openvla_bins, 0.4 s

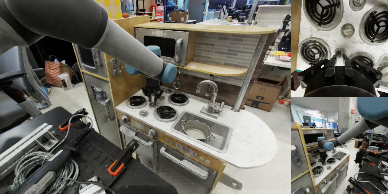R 43 16 837, 3 83 55, 95 14 -27, 21. Camera 581, -3 -84 -55

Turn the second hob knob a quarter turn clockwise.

128 133 132 128 128 129 63
